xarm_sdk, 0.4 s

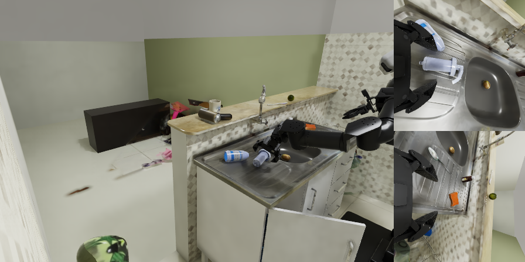R 378 -339 827, 79 22 -57, 27 -96 0, 92. L 471 507 738, 50 -34 -79, -86 -32 -40, 92. Camera -187 1546 1346, 72 -60 -36, -64 -77 0
right.set_servo_cartesian([378.1, -339.1, 826.9, 179.6, -55.2, 15.7])
right.set_gripper_position(850)
left.set_servo_cartesian([470.6, 507.3, 738.3, -153.3, -27.2, -82.4])
left.set_gripper_position(850)

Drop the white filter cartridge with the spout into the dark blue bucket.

left.set_servo_cartesian([484.0, 498.1, 718.3, -153.3, -27.2, -82.8])
